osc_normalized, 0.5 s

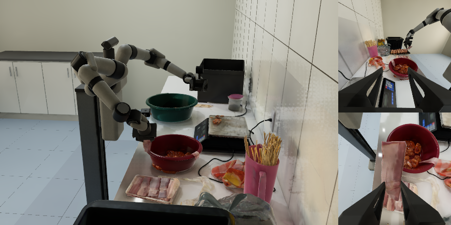R 251 -388 213, 1 61 -80, 100 5 5, 34. L 457 115 315, -8 -100 0, -100 8 1, 59. Camera 497 -1749 847, -10 93 -34, 99 11 0

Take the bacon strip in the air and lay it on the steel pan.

[0.182, 0.298, 0.063, 0.227, 0.015, -0.031, 0.27, 0.000, 0.000, 0.000, 0.000, 0.000, 0.000, -0.32]
